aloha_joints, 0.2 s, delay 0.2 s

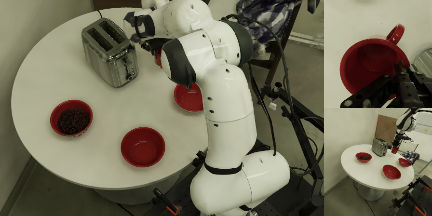R joints -22 37 -2 -97 2 136 -8, 624 -276 139, 2 0 -100, 29 96 1, 5. Camera -110 361 1295, 39 -35 -85, -68 -73 -1
[-0.383, 0.644, -0.042, -1.699, 0.033, 2.375, -0.138, 0.06]

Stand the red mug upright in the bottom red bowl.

[-0.378, 0.610, -0.047, -1.732, 0.026, 2.349, -0.135, 0.00]
